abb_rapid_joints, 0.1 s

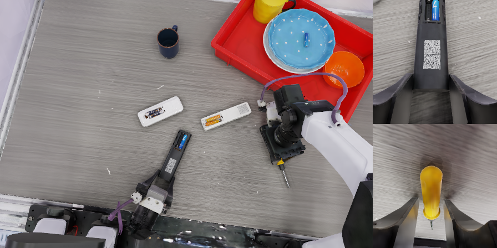R joints 13 108 63 -52 1 -9, 247 -255 12, -12 -5 -99, 39 -92 0, 28. L joints -90 110 13 62 -70 -34, 152 59 17, 94 -28 -21, -29 -96 0, 40. Camera 145 1 756, 22 2 -98, 13 -99 0
T_ROB_R: MoveAbsJ [13.2,108.2,62.8,-51.7,1.4,-9.3], vmax, fine, tool0;
T_ROB_R: g_MoveTo 28.1;
T_ROB_L: MoveAbsJ [-89.9,110.3,13.0,61.9,-69.8,-33.6], vmax, fine, tool0;
T_ROB_L: g_MoveTo 39.6;

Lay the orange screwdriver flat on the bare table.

T_ROB_R: MoveAbsJ [12.9,108.7,62.9,-50.8,1.0,-9.3], vmax, fine, tool0;
T_ROB_R: g_MoveTo 24.3;
T_ROB_L: g_MoveTo 25.9;
